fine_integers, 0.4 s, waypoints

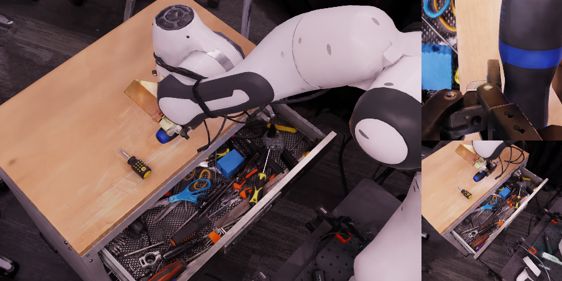R 561 50 85, 3 -2 -100, 100 4 3, 38. Camera 23 464 1088, 38 -36 -85, -68 -73 0
56133,5027,8457,21531,22348,108,3787

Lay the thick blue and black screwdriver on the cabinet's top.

58820,5496,2386,21848,22675,14,47
